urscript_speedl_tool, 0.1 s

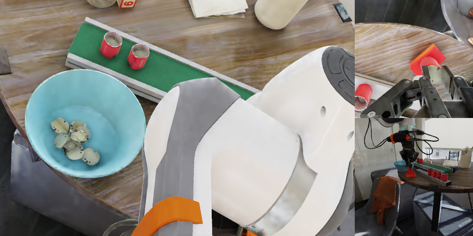R 229 632 228, -7 100 1, -99 -6 -11, 25. Camera 711, 28 85 45, 95 -31 0

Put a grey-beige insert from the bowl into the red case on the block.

speedl(in_tool([0.000, 0.000, 0.000, 0.00, 0.00, 0.00]), a=5)
rq_move(243)
